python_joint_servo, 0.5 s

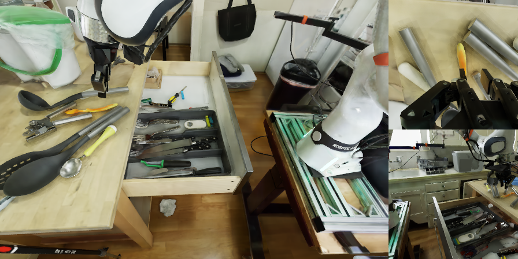R joints -12 29 8 -92 -1 139 -14, 757 -60 89, 29 2 -96, -14 99 -2, 29. Camera 486 372 419, -3 -66 -75, -100 -2 5
arm.servo_j([-0.215, 0.514, 0.146, -1.611, -0.021, 2.420, -0.239])
arm.gripper.move(0.029)

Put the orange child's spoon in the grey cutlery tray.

arm.servo_j([-0.212, 0.638, 0.156, -1.403, -0.027, 2.306, -0.265])
